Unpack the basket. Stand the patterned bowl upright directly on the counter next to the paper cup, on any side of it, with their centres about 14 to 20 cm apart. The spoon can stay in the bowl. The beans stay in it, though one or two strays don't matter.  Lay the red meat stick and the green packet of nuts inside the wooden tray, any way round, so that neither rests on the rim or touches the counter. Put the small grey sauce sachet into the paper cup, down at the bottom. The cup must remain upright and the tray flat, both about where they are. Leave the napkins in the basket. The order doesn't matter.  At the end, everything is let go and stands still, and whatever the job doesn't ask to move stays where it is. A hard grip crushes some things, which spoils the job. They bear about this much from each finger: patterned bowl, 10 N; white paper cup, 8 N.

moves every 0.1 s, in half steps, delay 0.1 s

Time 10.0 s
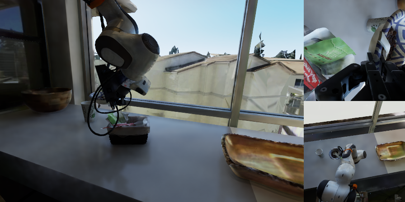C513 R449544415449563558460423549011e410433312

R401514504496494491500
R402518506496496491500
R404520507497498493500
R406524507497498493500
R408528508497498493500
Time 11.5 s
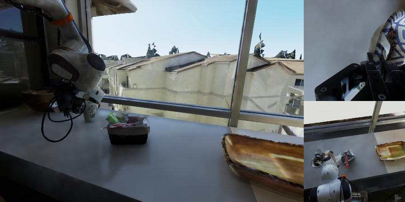C513 R398559426442565549453424545011e405432319

R440572509498496489500
R465558508498498489500
R482564506498500489500
R495564505498500489500
R499564504498500489500
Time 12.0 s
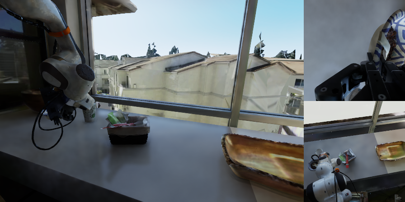C513 R387570428441565548451424543011e403434330

R502562500498500489500
R504554499498500491500
R505546497498500491500
R505534497498500491500
R505528497497500493500
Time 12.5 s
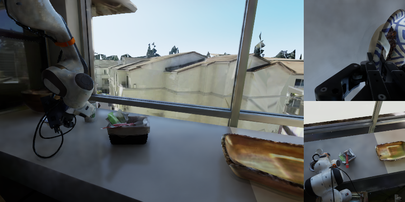C513 R387578428442566548450425544011e403436338

R503526497499500494500
R503522495499500494500
R504520493499498494500
R502520492499498494500
R501516494
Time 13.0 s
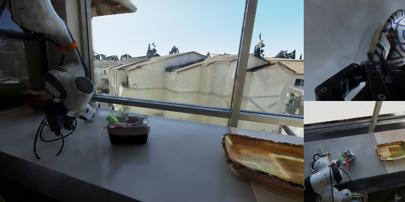C513 R387581428443567548450426544011e403438341

R501514494
R502512492
R502510492
R500508492
R500506492
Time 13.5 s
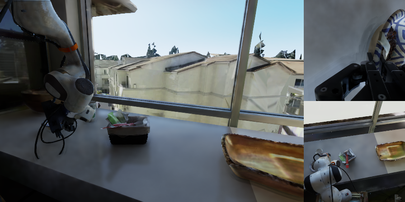C513 R387582429443567548449426544011e403438343

R500506492
R500506492
R502506492
R504506493
R508504494498502498508
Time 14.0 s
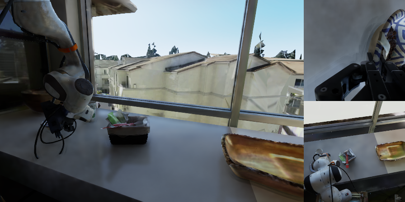C513 R386583428443567547449426543011e403438343

R508502494498502498508
R508500494498502498506
R503500495
R501498496
R498496498
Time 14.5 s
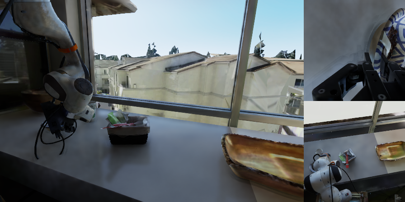C513 R387584428444568547448427544019e403439343

R498496498
R498496498
R500496498
R500494500
R500494500
R500494500
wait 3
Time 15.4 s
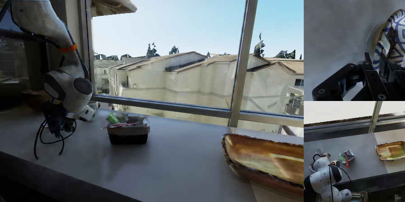C513 R387583428444568547448427544019e403438342

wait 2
R510488492
R522476483
R530460476498498500500
R533446471497498497500
R529426474491494486500
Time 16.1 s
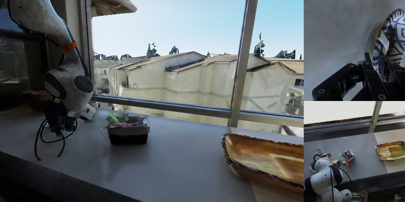C513 R390580426445569547447428545019e403436336

R520410476483492476500
R518400477479488468500
R516396475477488464500
R531410464479490464505
R546428453481492467505
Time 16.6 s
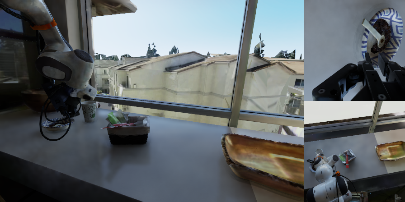C513 R396564423457584534431446548019e401432318

R567452441482494473510
R576468435481494477505
R577478432478492481509
R575480433477492482500
R573482433477490482509
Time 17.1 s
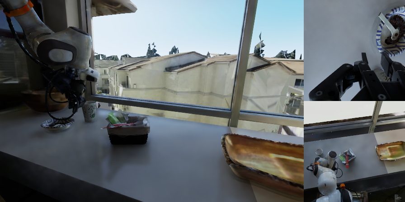C513 R409556416472592527422462550031e399432304

R572482435477490482505
R572484435477492482511
R574484435477492482507
R576486435477492482506
R580486436477492482500
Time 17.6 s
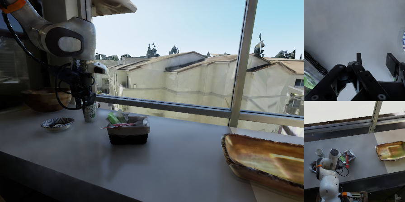C513 R424553406484597518416477549045e395433298

R582488439477492482500
R584490439477492482500
R584494439477492484500
R584496439477494484500
R558498454480494489500
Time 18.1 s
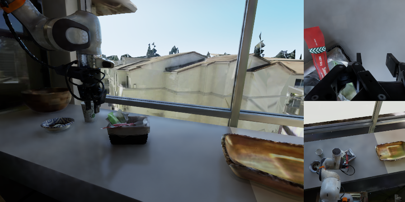C513 R440551397496599509412492548045e392433296

R555498455481494492500
R551500458481494492500
R553500459481494492500
R541500466484494496500
R536500469484494496500
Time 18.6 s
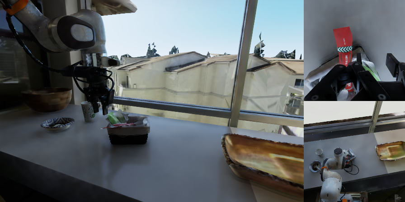C513 R450551391505600504412502547045e390433297

R533500471486494499500
R533500471486494499500
R533502473486494499500
R531502474486494499500
R530502476486494499500
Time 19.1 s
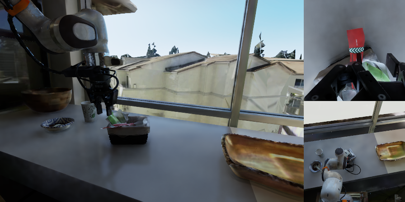C513 R454551388508600502412506546045e390433297

R528502478486494499500
R530502478486494499500
R525504481487494501500
R520504484489494504500
R515504487489496504500
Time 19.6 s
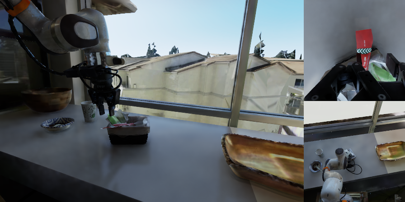C513 R457551386510599501411509545045e390433297

R513504487489496504500
R513504489489496504500
R513504489489496504500
R512504491491496504500
R510502494493498503500
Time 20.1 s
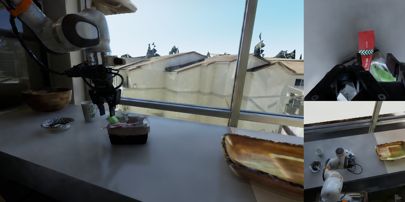C513 R458551385510600498411509544045e390433298

R505502497
hold
hold
hold
hold
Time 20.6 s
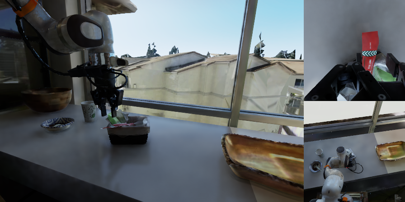C513 R459552385509600496410510544045e392433300

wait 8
R497502497
R497502497
R497502497
hold
hold
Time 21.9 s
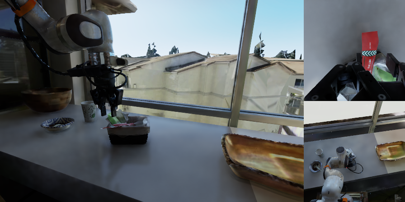C513 R459551385509600496410510543045e392433300

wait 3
R502518500
R504538501
R508550502
R511558507
R517562508
R519562508
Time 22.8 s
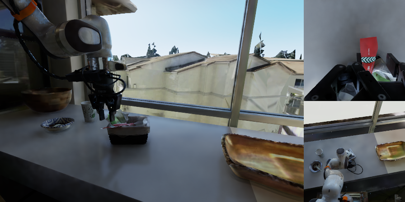C513 R457556384508600495410509542045e393433301

R521554507
R521546507
R519536506
R519528506
R517522506
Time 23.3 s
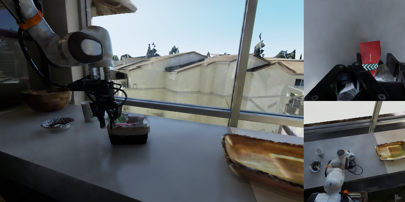C513 R458564384508600495410509542045e396432306

R518518504
R518516504
R518516504
R517514506
R517514506
